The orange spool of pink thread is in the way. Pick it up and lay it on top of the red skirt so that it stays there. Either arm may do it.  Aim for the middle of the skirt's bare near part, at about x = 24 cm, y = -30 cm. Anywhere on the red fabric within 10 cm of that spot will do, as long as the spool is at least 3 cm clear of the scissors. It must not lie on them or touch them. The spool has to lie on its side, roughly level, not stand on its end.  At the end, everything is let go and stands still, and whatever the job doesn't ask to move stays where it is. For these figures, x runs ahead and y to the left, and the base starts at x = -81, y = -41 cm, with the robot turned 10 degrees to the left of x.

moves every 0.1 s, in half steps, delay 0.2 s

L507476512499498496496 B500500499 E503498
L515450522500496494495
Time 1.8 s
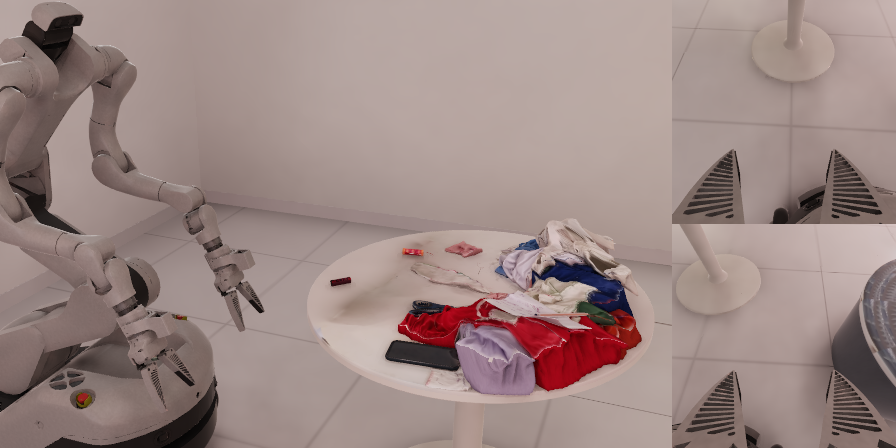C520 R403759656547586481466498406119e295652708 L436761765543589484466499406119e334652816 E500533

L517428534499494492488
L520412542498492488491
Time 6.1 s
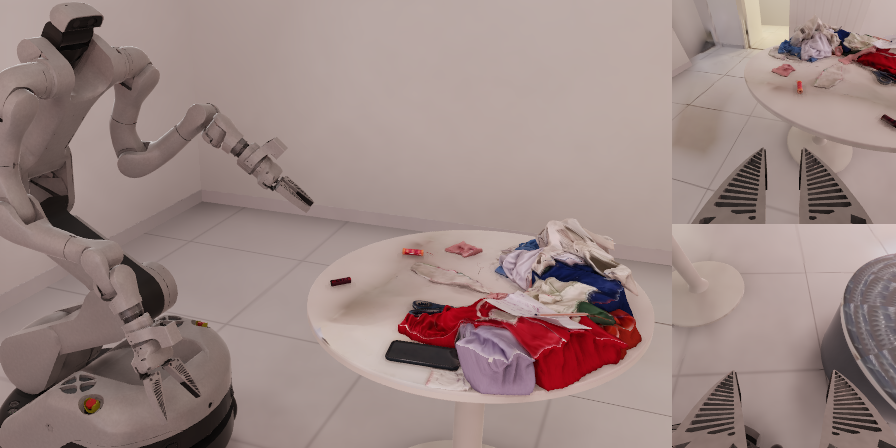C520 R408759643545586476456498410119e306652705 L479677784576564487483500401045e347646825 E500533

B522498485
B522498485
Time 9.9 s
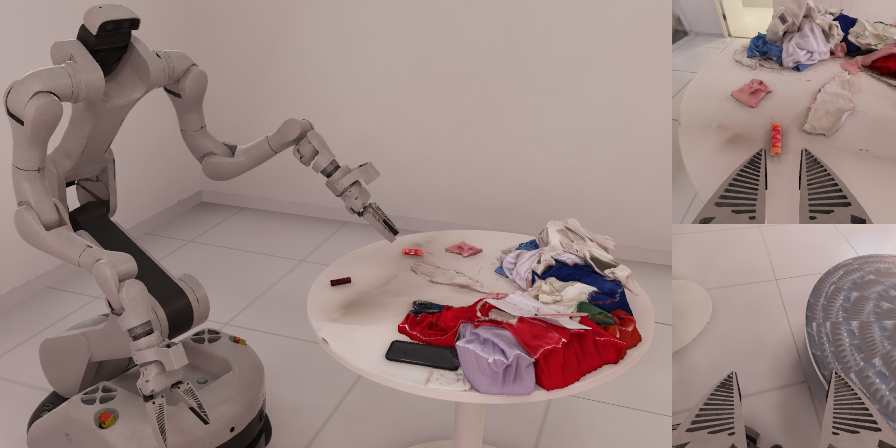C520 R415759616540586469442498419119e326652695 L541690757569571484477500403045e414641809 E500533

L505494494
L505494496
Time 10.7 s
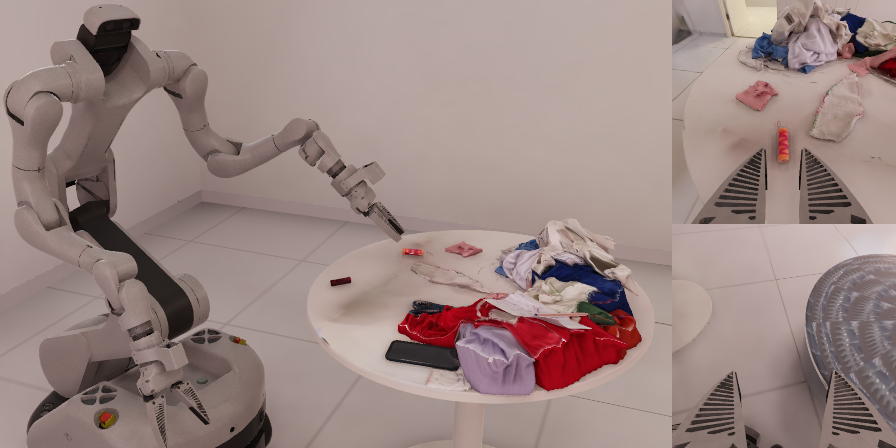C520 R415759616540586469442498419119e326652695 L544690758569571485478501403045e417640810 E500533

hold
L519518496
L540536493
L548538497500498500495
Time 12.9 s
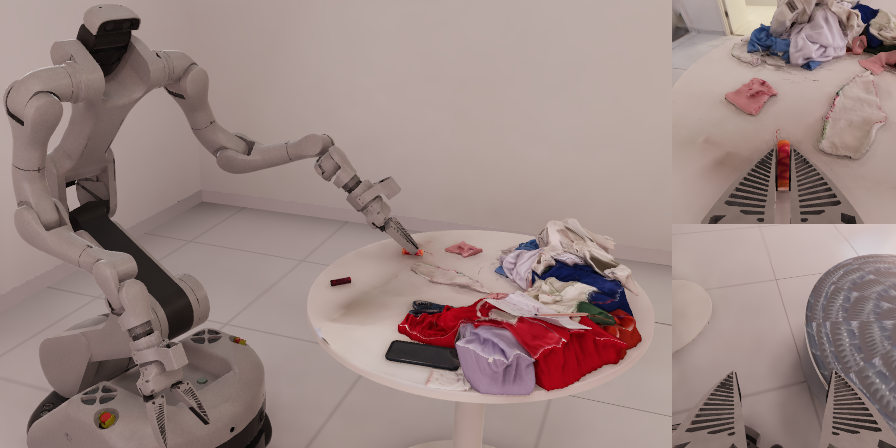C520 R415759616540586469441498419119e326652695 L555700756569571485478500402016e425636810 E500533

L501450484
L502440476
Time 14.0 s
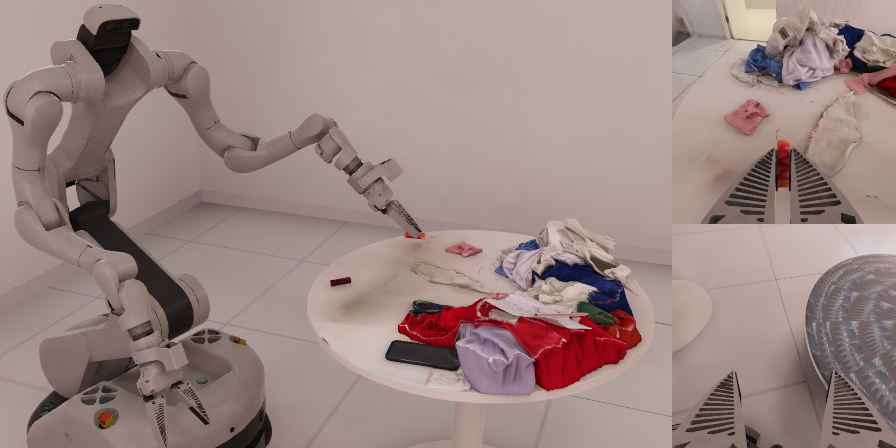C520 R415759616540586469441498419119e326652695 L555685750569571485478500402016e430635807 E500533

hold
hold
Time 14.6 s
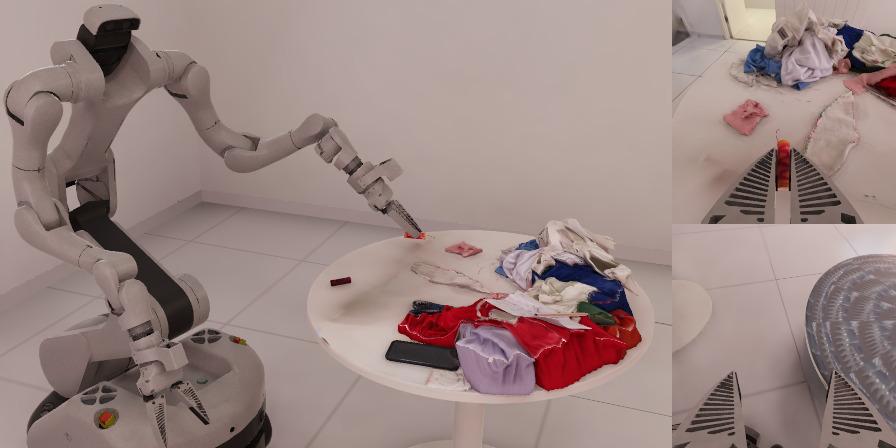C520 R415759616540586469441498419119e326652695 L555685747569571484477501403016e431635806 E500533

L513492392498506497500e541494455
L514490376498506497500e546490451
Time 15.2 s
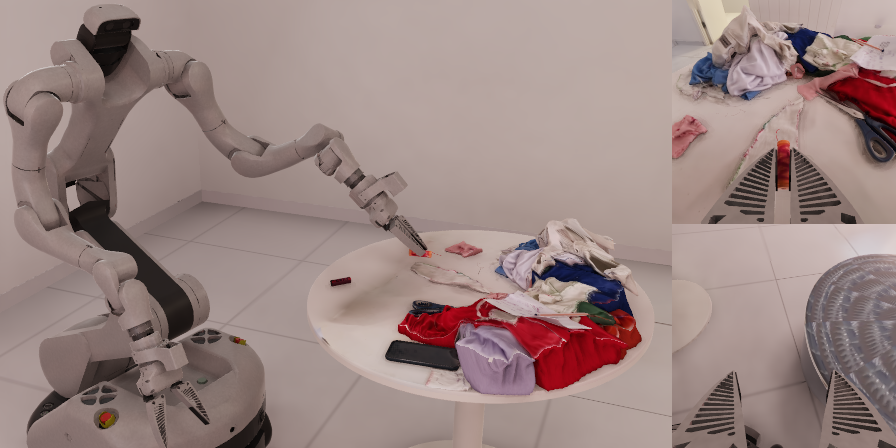C520 R415759616540586469441498419119e326652695 L555685711568570478468501405016e443634789 E500533

L516486369498506497500
L516484369498506497500
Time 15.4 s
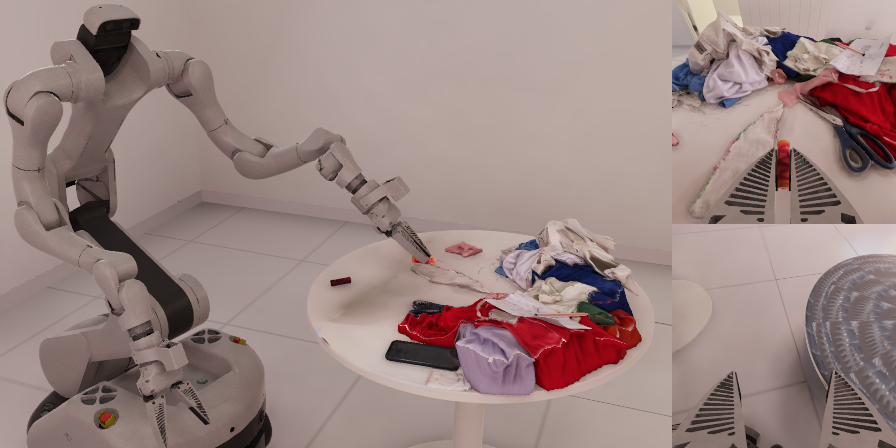C520 R415759616540586469441498419119e326652695 L556685698569569476466501406016e447633781 E500533

L517482367496508495500
L515482365496508495500
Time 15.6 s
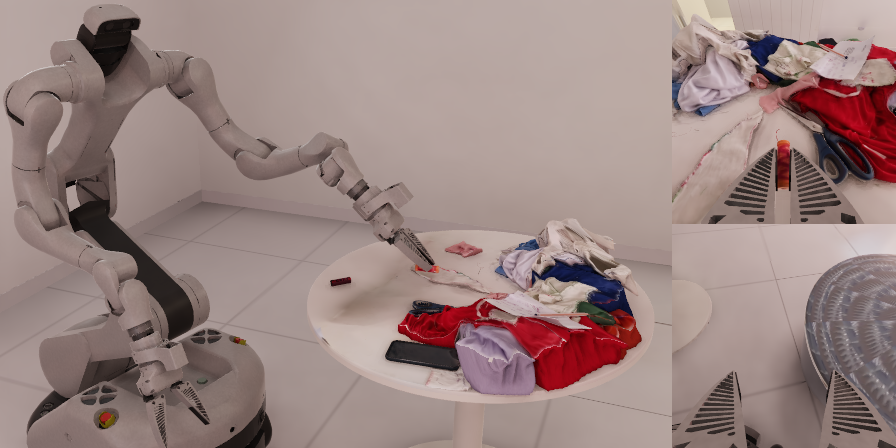C520 R415759616540586469441498419119e326652695 L557685685568568474463502407016e450631773 E500533

L514482366495506496500
L514484373496504498500
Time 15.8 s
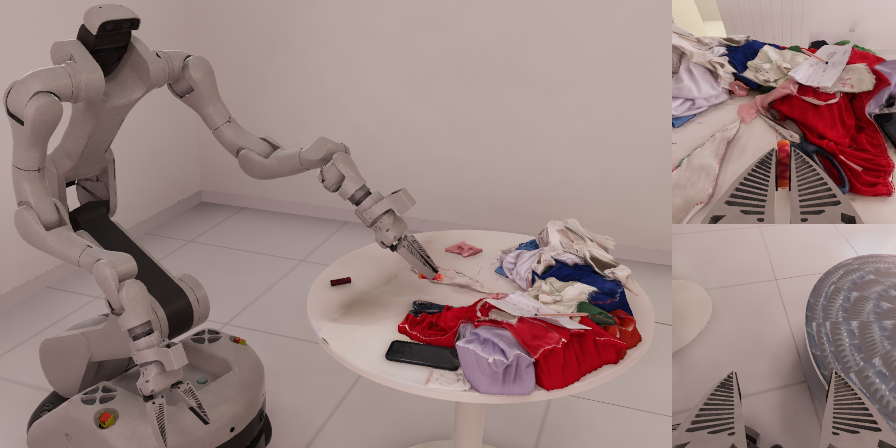C520 R415759616540586469441498419119e326652695 L558684672568567472460502408016e453627764 E500533

L513488382496504498500
L510502399
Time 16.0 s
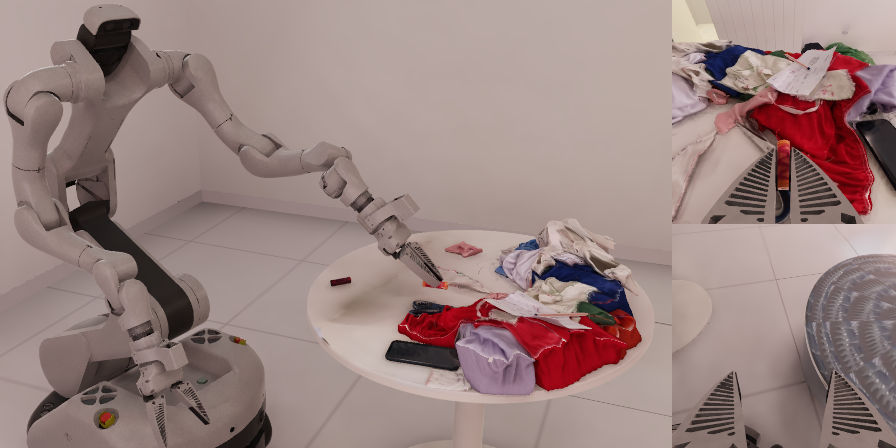C520 R415759616540586469441498419119e326652695 L559684659568567470459502409016e456622755 E500533

L509516417
L506528441
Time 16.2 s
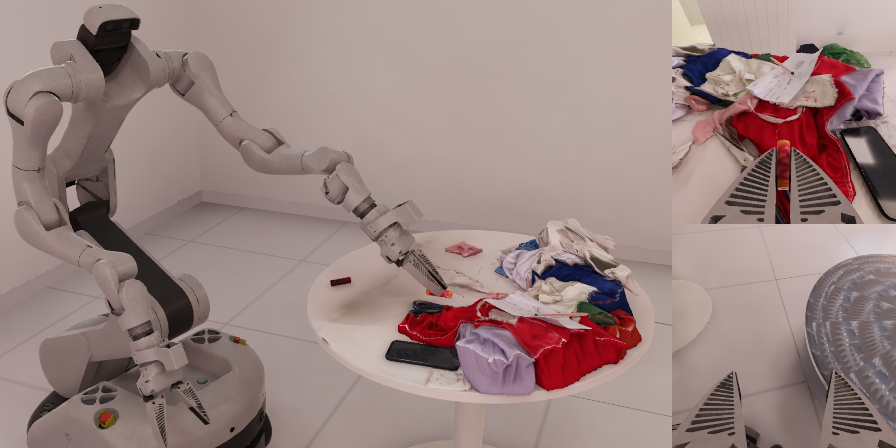C520 R415759616540586469441498419119e326652695 L559684651568567469458501409016e457618748 E500533

L504530455
L504524472
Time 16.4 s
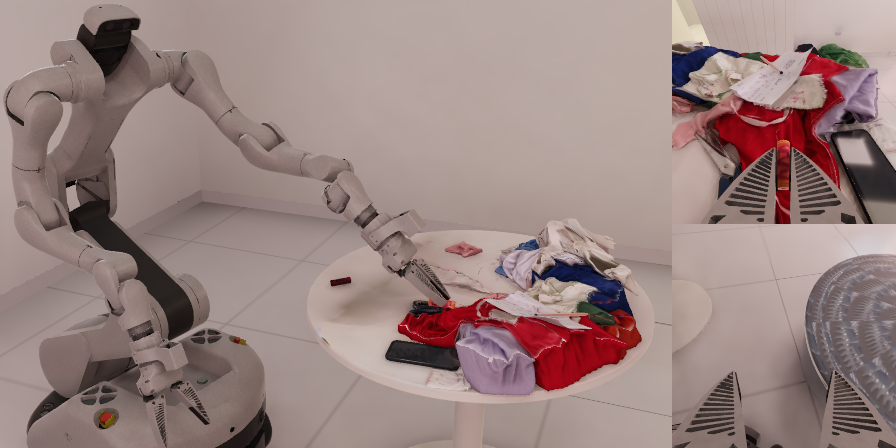C520 R415759616540586469441498419119e326652695 L560689643568566469458500409016e458611739 E500533

L503514480
L503504488
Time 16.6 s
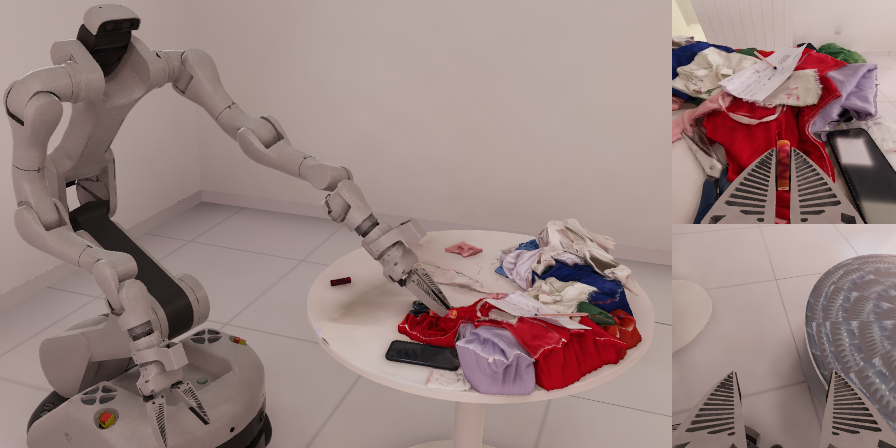C520 R415759616540586469441498419119e326652695 L560692641568567469458500409016e458605734 E500533

L501496492e497478482
L502494493
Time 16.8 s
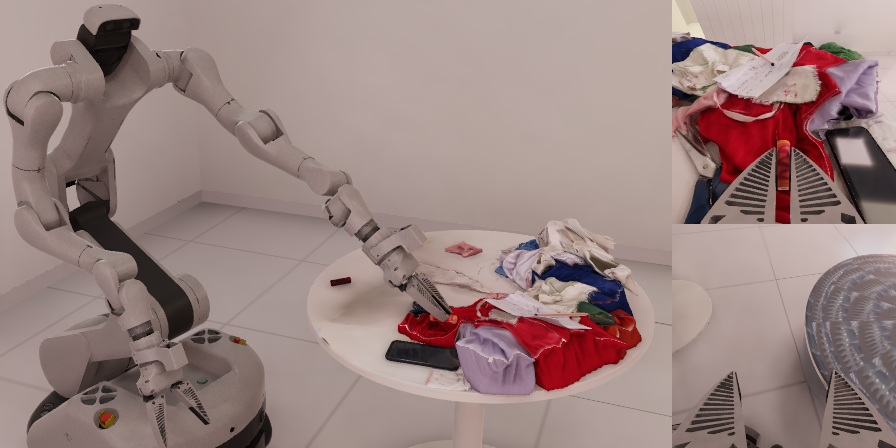C520 R415759616540586469441498419119e326652695 L560694640568567469458500409016e458602731 E500533

L504496499
L503496498
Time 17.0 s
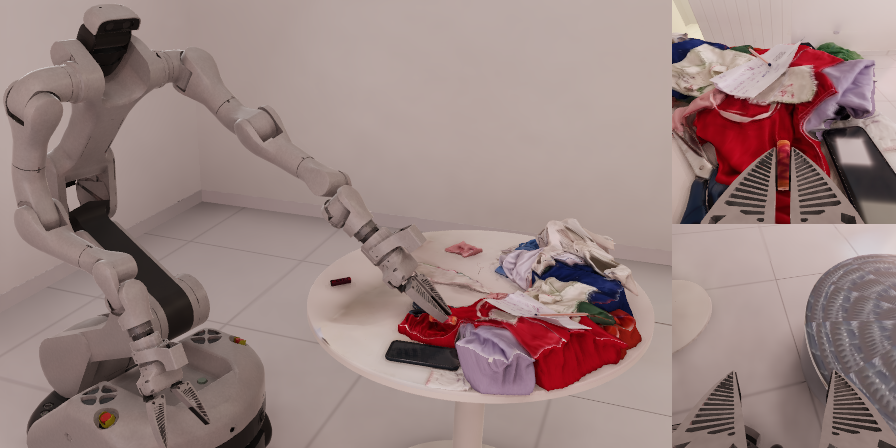C520 R415759616540586469441498419119e326652695 L560693639568566469458501409016e457600729 E500533

L499498496
hold
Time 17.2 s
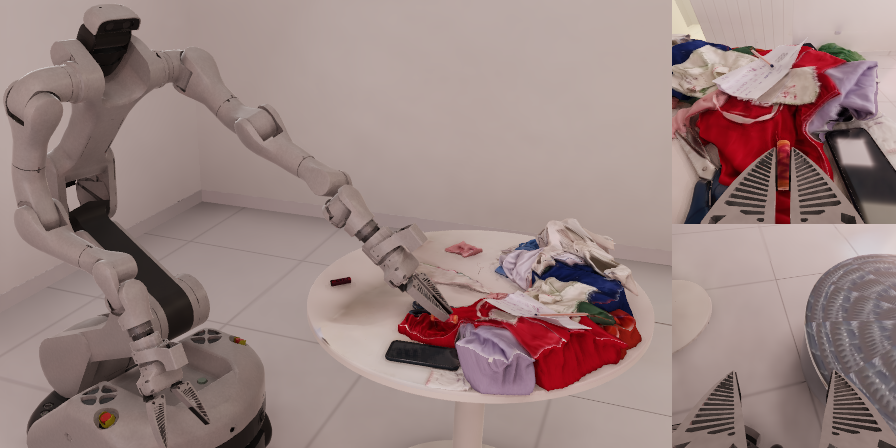C520 R415759616540586469441498419119e326652695 L560693640568566469458501409016e458599729 E500533

hold
L498506504
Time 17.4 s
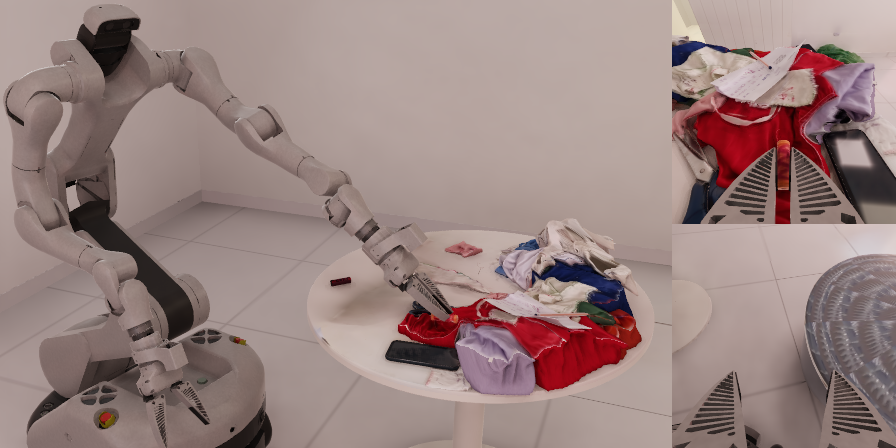C520 R415759616540586469441498419119e326652695 L561692638568565468457500410016e458600729 E500533

L500504503
L500502503
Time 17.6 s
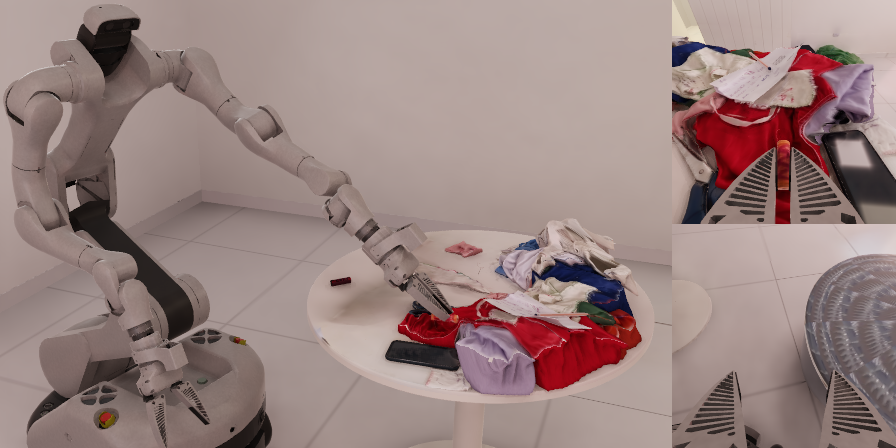C520 R415759616540586469441498419119e326652695 L560692639568566468457500410016e458600729 E500533

hold
L500496497
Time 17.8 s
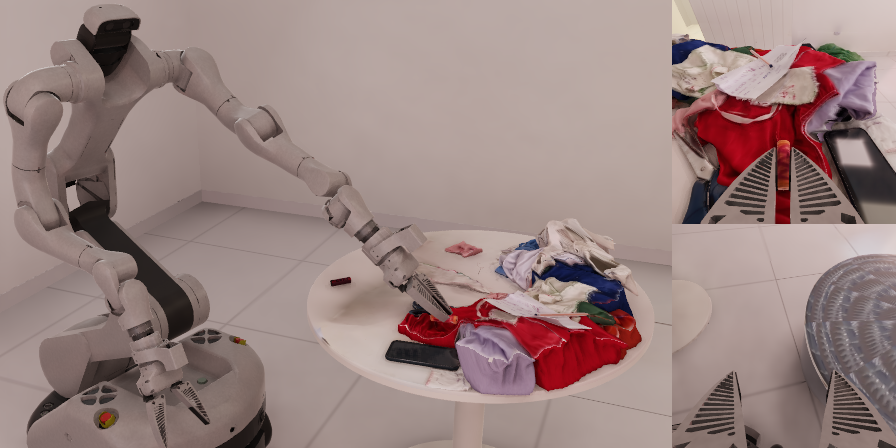C520 R415759616540586469441498419119e326652695 L560693639568566468458500409016e458600729 E500533

L498506504
hold
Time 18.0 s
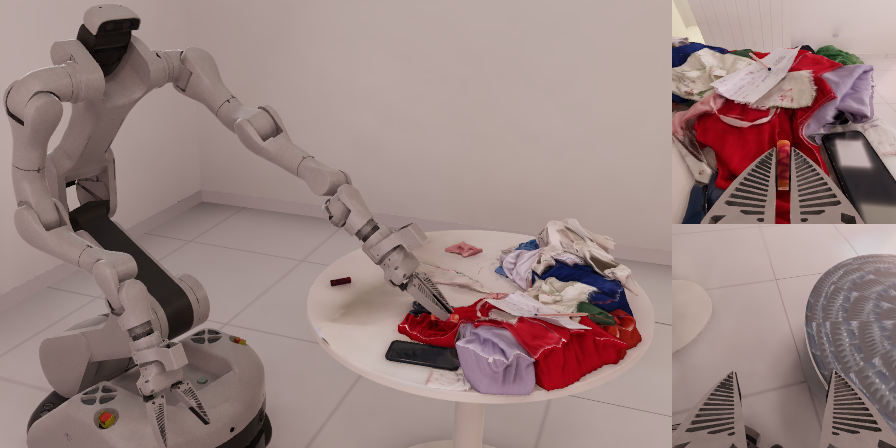C520 R415759616540586469441498419119e326652695 L561692639568565468457500410016e458600729 E500533

hold
hold
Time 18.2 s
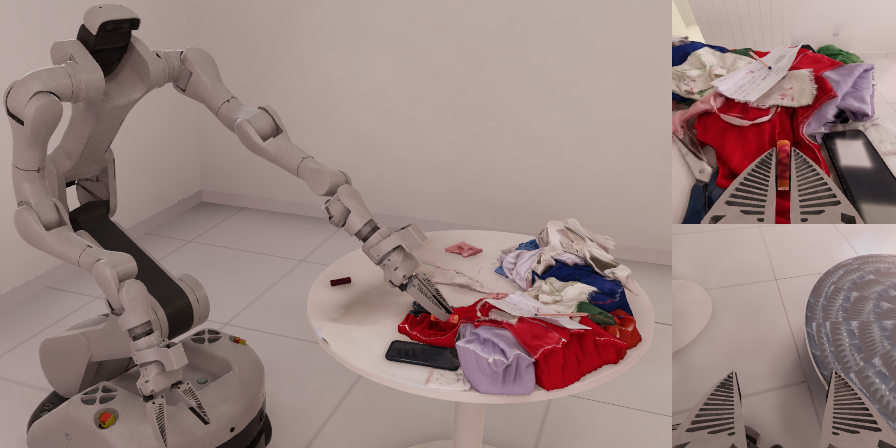C520 R415759616540586469441498419119e326652695 L560693639568566468457500410016e458600729 E500533

hold
hold
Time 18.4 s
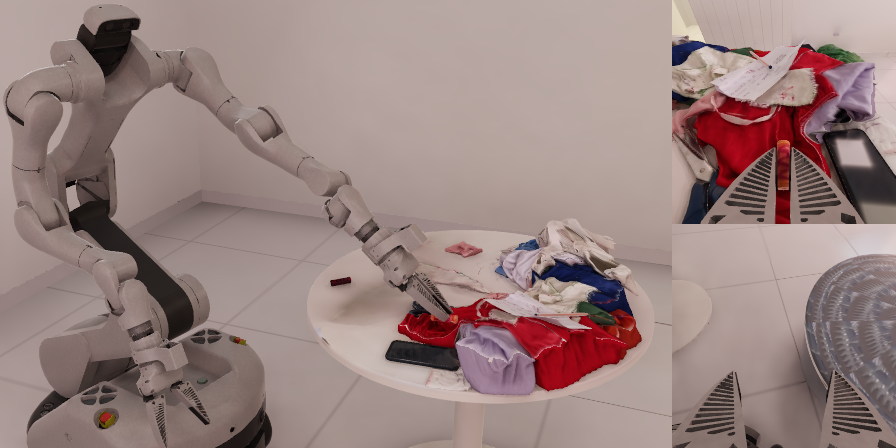C520 R415759616540586469441498419119e326652695 L560693639568566468457500410016e457600729 E500533

L500500500500500500517e499490491
L500500500500500500516e499488491
L516486505500498497511
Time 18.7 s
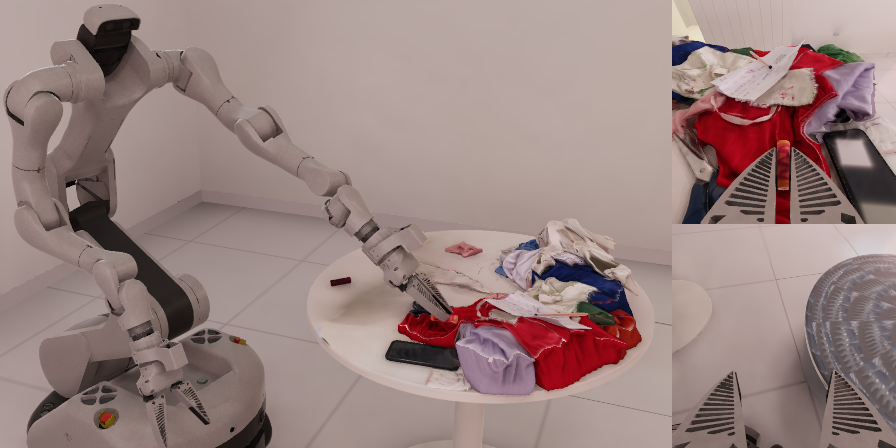C520 R415759616540586469441498419119e326652695 L559694639568566468457500410019e458600729 E500533

L507492500
L502496496e497504500
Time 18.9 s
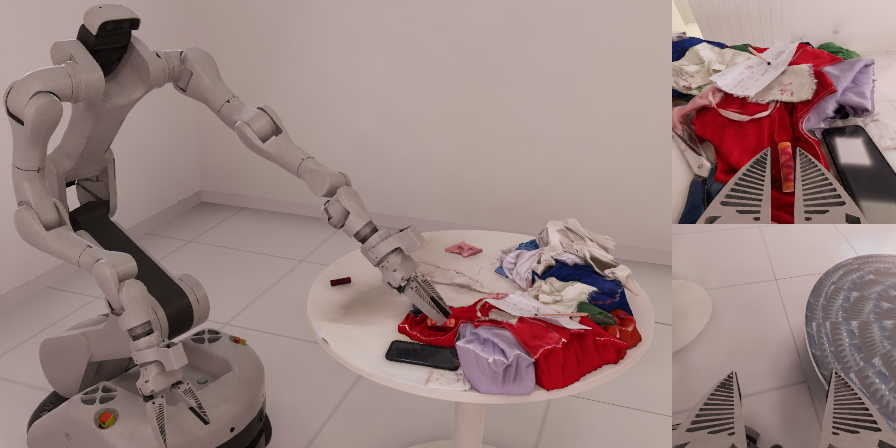C520 R415759616540586469441498419119e326652695 L560693640568566469458500409031e457598728 E500533

L502496499e499510506
L484516495
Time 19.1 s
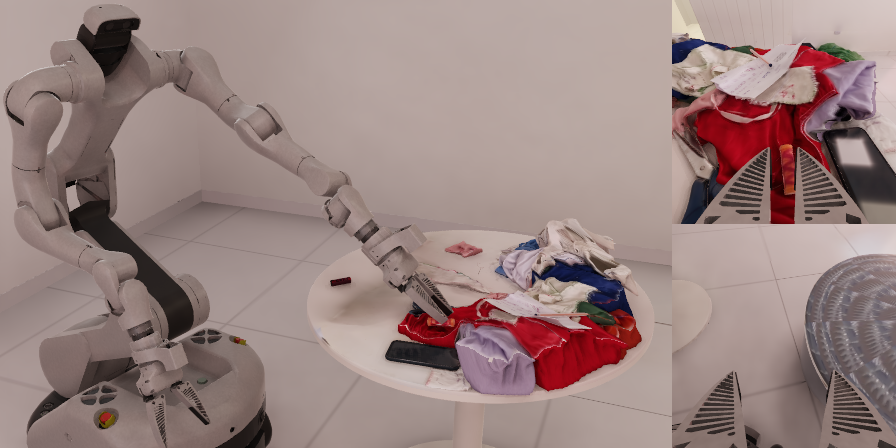C520 R415759616540586469441498419119e326652695 L563690640570565469459500409031e458598728 E500533

L473506490
L469494495
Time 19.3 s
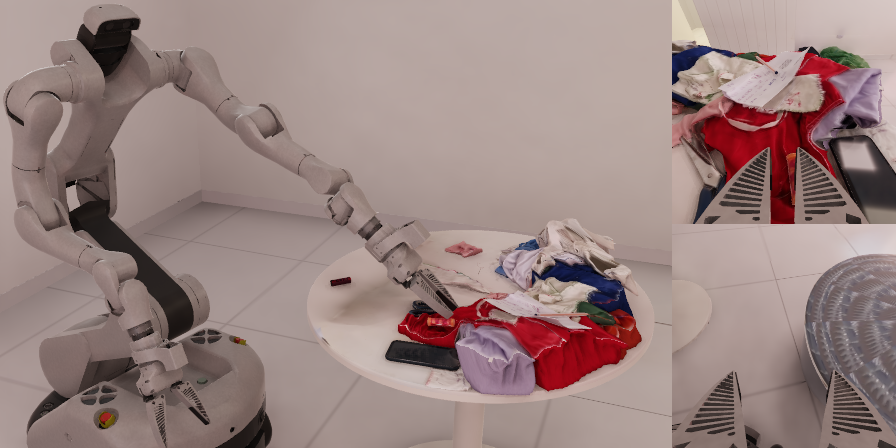C520 R415759616540586469441498419119e326652695 L562691640569565469459501409031e458599729 E500533

L464478509e494602576
L449468532e486602582
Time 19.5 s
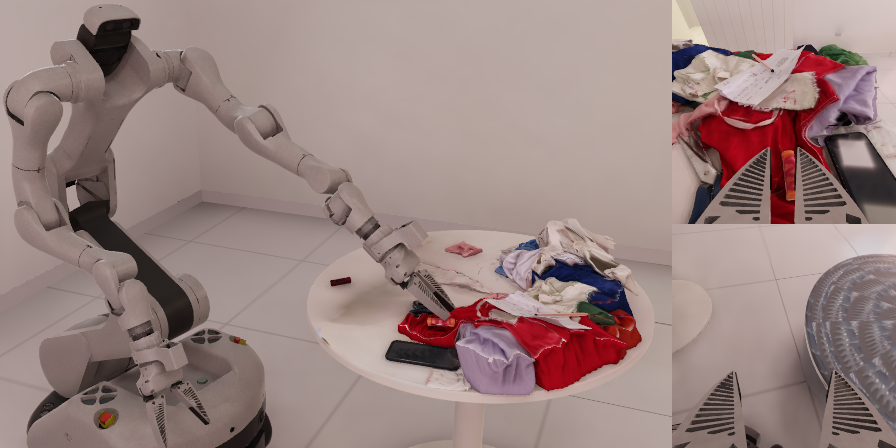C520 R415759616540586469441498419119e326652695 L560688638569565468458501409031e457604732 E500533

L449450542
L454448539
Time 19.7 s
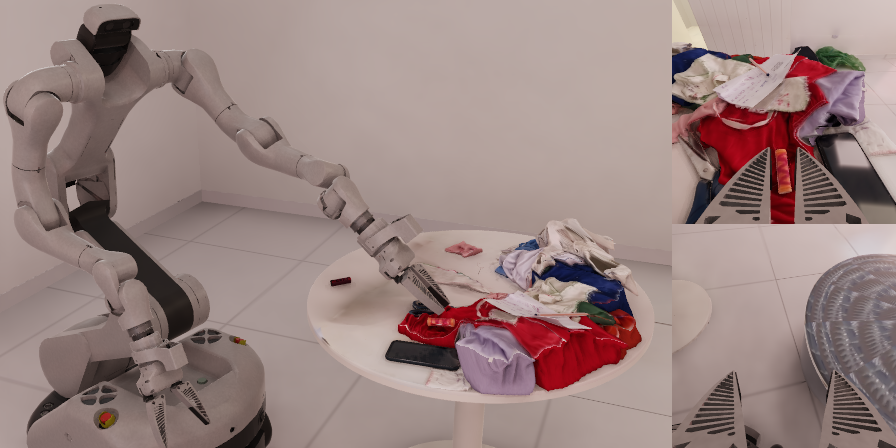C520 R415759616540586469441498419119e326652695 L555685640568566468457500410031e456613739 E500533

L459452532
L483474525
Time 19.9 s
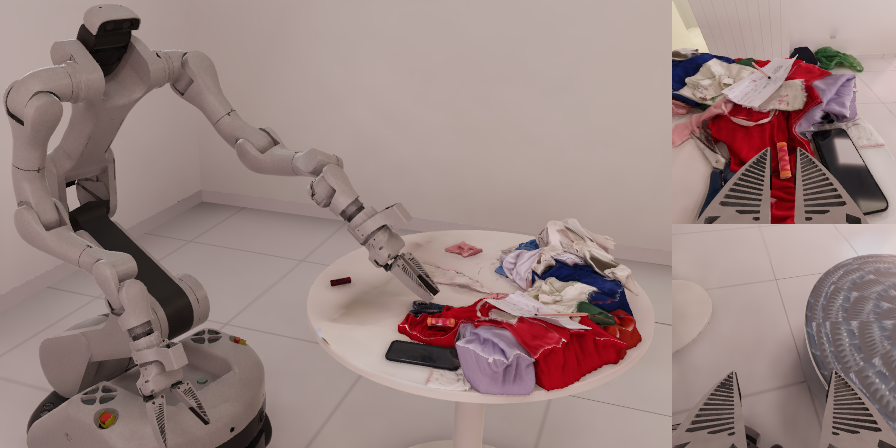C520 R415759616540586469441498419119e326652695 L550680642568566468457501410031e455618744 E500533

L503494518
L512502516
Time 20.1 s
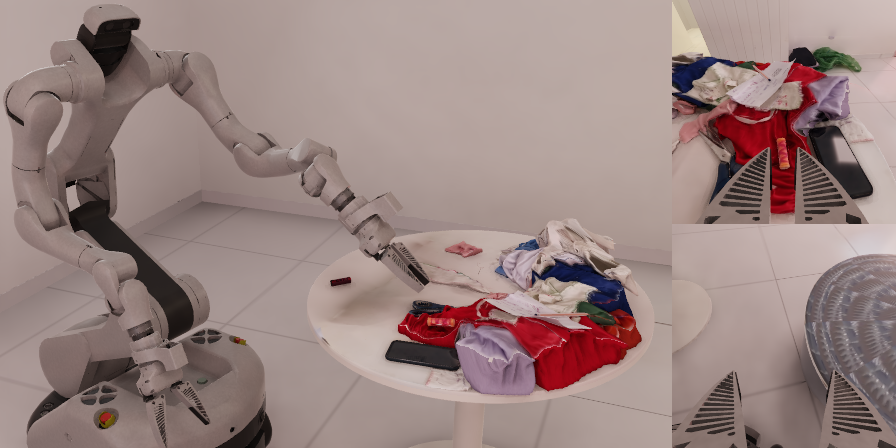C520 R415759616540586469441498419119e326652695 L546675643568566467456501410031e453622746 E500533

L513502515
L513502515
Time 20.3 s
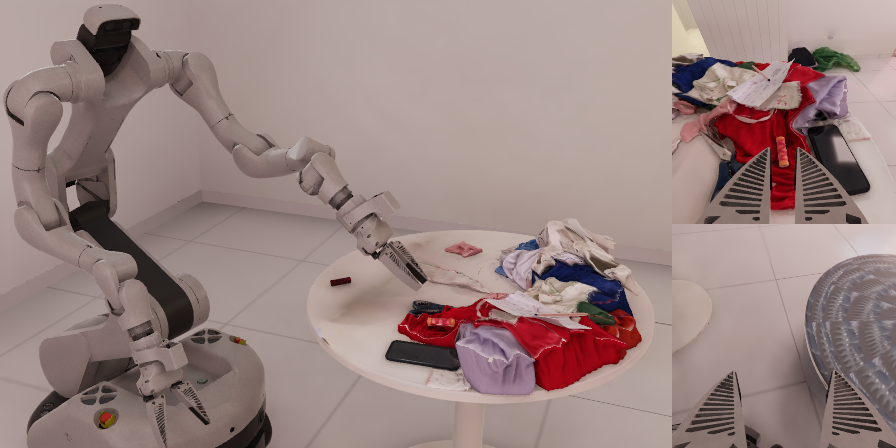C520 R415759616540586469441498419119e326652695 L545675643568566467456501410031e453622747 E500533

L513500515
L507502510
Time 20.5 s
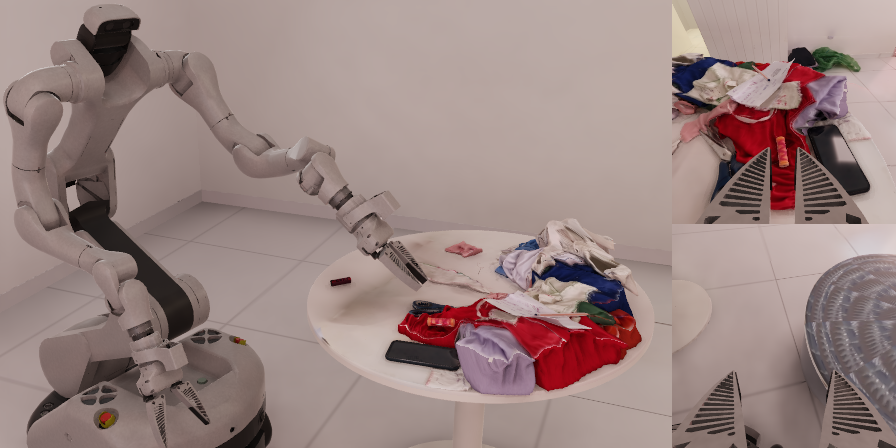C520 R415759616540586469441498419119e326652695 L546675644568566467456501410031e453622747 E500533

L505502506
L504502505
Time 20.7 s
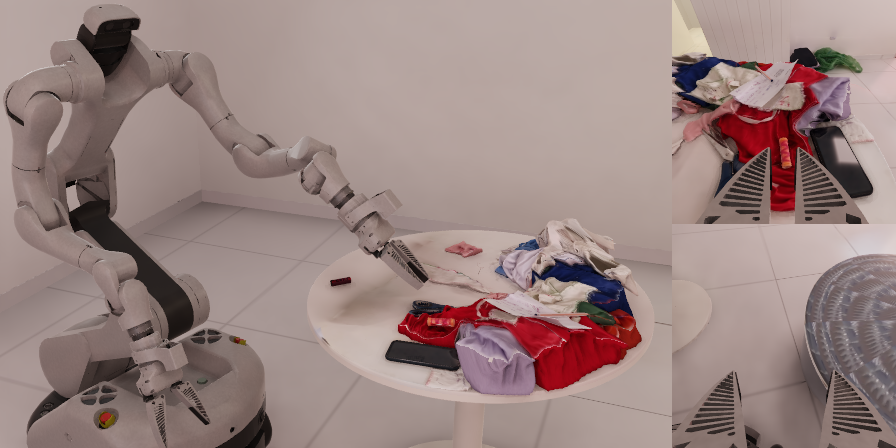C520 R415759616540586469441498419119e326652695 L546675645568566468457501410031e453623747 E500533

L502502503
hold
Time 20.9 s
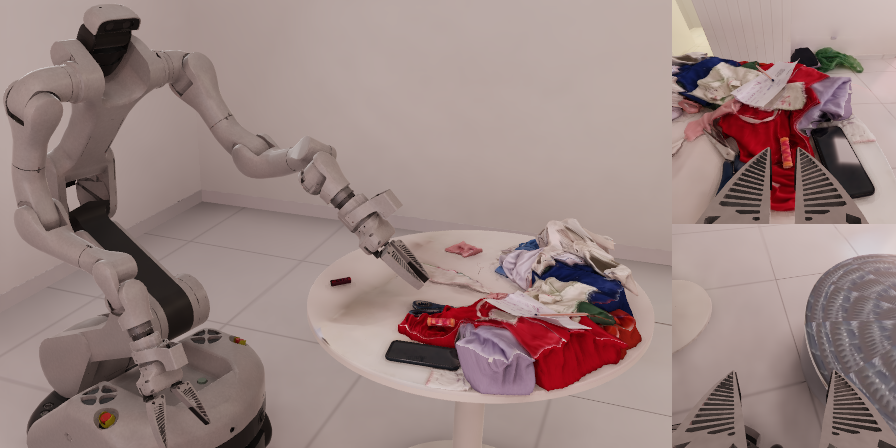C520 R415759616540586469441498419119e326652695 L547675645568566469458501409031e453623747 E500533

hold
hold
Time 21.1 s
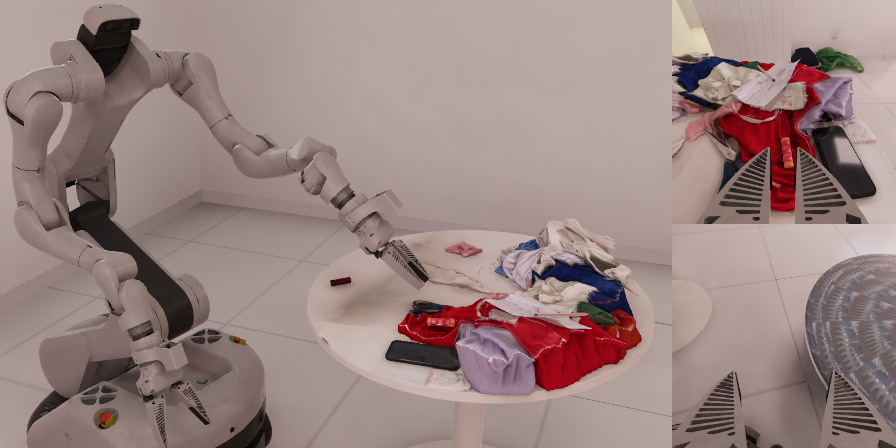C520 R415759616540586469441498419119e326652695 L547675645568566469458501409031e453623747 E500533

hold
hold
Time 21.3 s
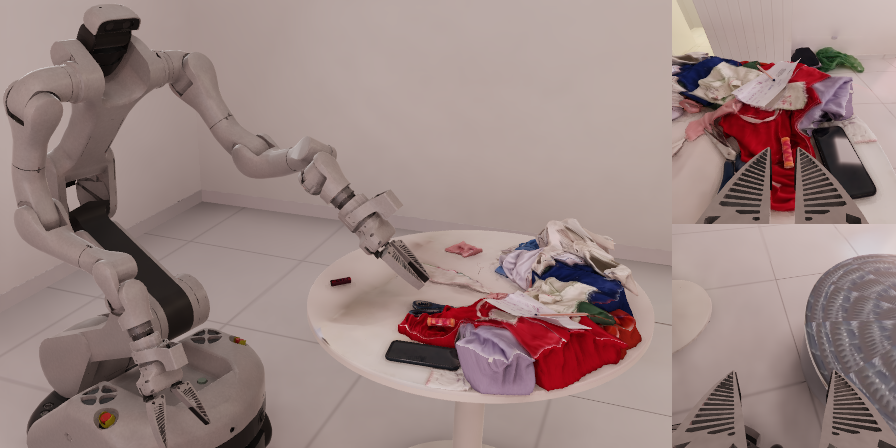C520 R415759616540586469441498419119e326652695 L547675645568566469458501409031e453623747 E500533

hold
hold
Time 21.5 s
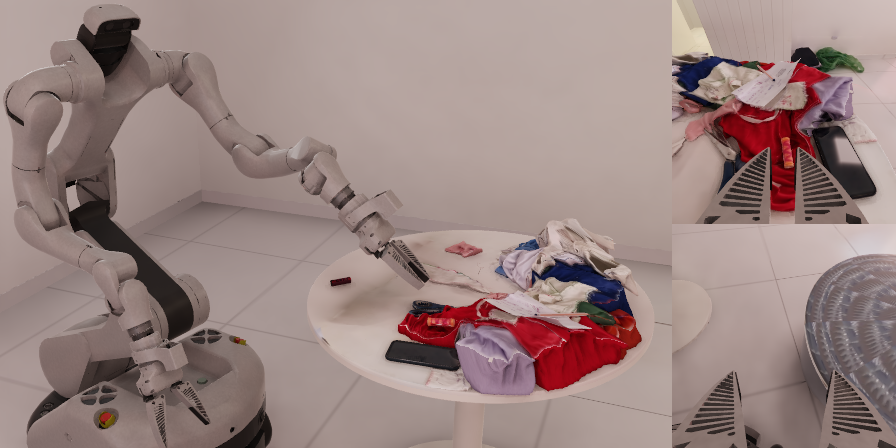C520 R415759616540586469441498419119e326652695 L547675645568566469458501409031e453623747 E500533

hold
hold
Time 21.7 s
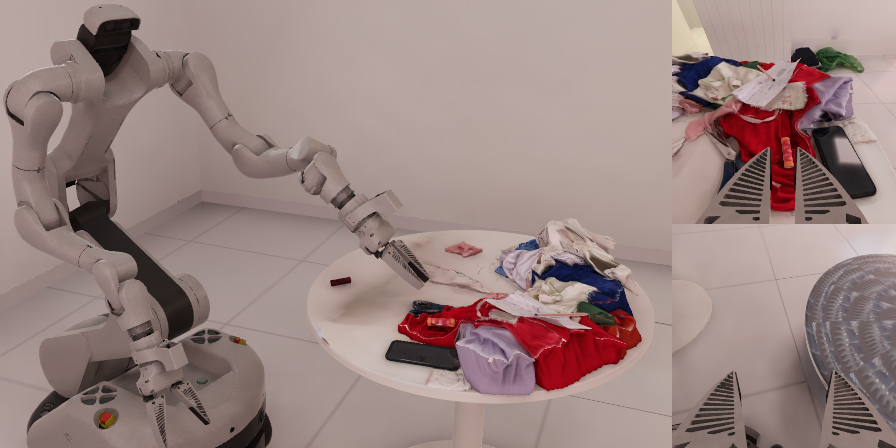C520 R415759616540586469441498419119e326652695 L547675645568566469458501409031e453623747 E500533

hold
hold
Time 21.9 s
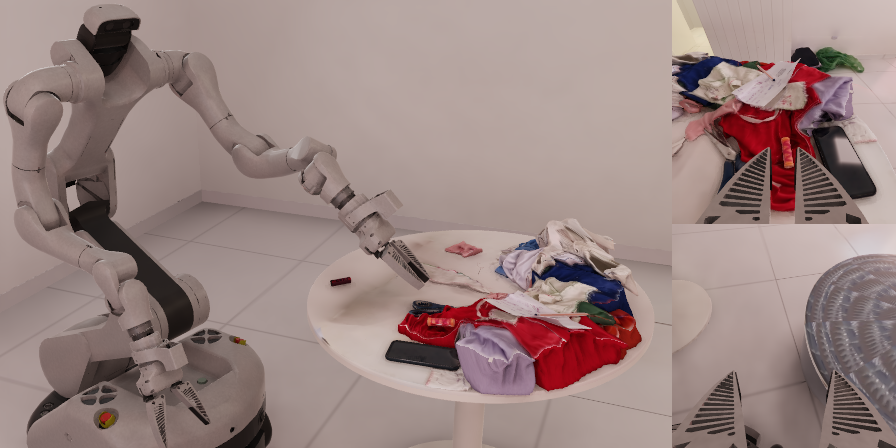C520 R415759616540586469441498419119e326652695 L547675645568566469458501409031e453623747 E500533

hold
hold
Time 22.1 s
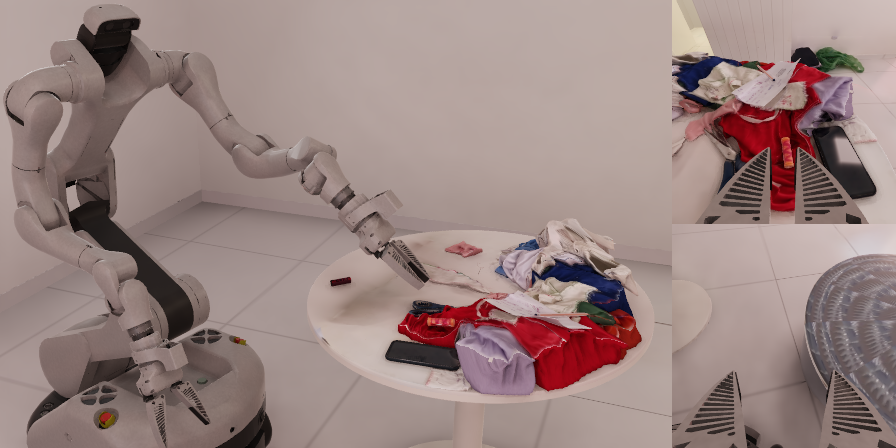C520 R415759616540586469441498419119e326652695 L547675645568566469458501409031e453623747 E500533

done
